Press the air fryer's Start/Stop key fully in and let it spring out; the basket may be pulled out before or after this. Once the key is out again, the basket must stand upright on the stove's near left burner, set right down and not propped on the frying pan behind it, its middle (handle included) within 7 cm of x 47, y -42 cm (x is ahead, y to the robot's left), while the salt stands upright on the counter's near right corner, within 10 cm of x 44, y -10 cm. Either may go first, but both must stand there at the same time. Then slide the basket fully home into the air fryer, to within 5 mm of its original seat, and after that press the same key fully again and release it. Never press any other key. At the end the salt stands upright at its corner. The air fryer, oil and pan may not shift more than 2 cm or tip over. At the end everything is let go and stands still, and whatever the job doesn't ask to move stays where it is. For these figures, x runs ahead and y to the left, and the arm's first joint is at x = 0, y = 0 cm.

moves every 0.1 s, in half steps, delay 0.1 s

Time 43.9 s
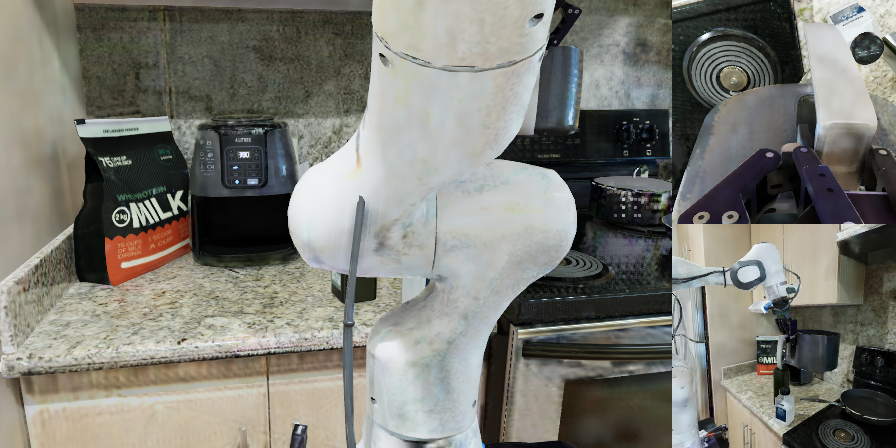C515 R576493464498595531400496506030e529452335

R575534532
R577534533499504496490
R586536535
R569528534
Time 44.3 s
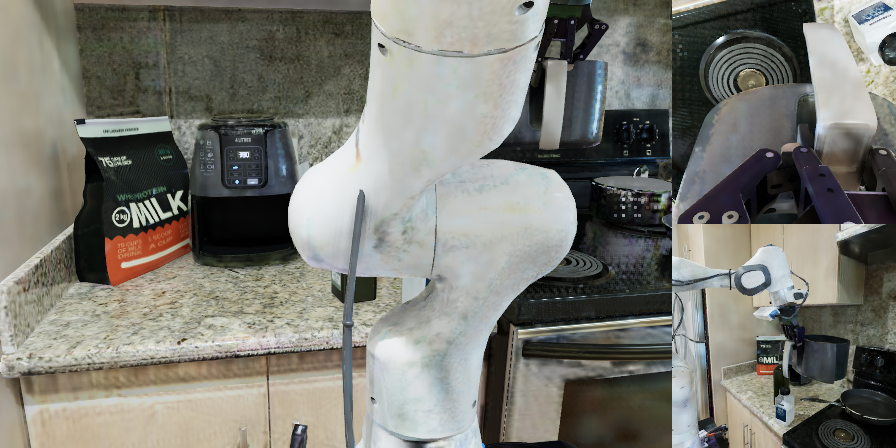C515 R585498465499595531400496508030e530451338

R571534533501504498490
R571540535
R576546536501504498490
R571562535
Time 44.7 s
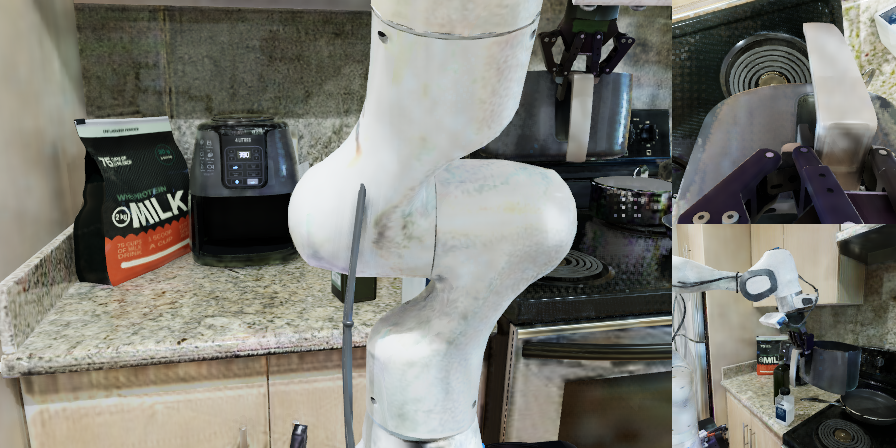C515 R596503465501595531401497510030e532449343

R564574537
R551578538501502502490
R533588537
R517596535
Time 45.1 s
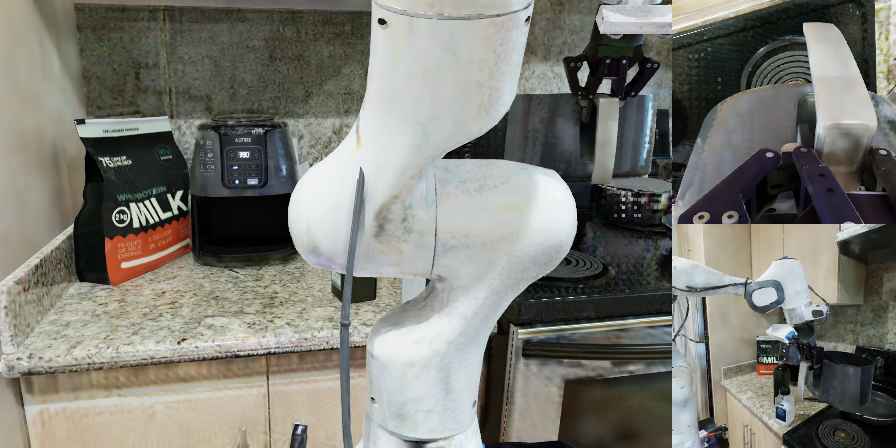C515 R608514466502595530401498512030e534448350

R506592531
R493596529
R486598526
R484590525
